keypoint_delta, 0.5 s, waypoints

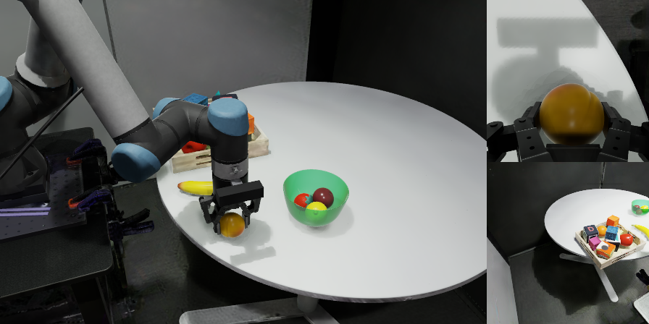R -26 670 691, 0 100 0, -95 0 -32, 55. Camera 699, 0 58 81, 100 0 0

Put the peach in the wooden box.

R499473513463501487539500512
